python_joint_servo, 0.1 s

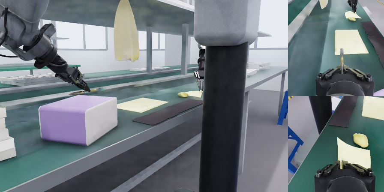R joints 13 6 -95 89 19 36 -50, 220 -342 19, -20 60 -78, 94 34 2, 9. L joints 2 -19 63 -82 -37 -19 56, 369 259 85, -2 -76 -65, -100 3 0, 7. Camera -262 771 210, 59 -78 -18, -80 -60 0
right.servo_j([0.224, 0.105, -1.654, 1.545, 0.329, 0.622, -0.876])
right.gripper.move(0.009)
left.servo_j([0.043, -0.330, 1.107, -1.438, -0.654, -0.337, 0.981])
left.gripper.move(0.007)

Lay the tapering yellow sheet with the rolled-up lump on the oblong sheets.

right.servo_j([0.259, 0.053, -1.621, 1.669, 0.352, 0.499, -0.836])
right.gripper.move(0.000)
left.gripper.move(0.000)
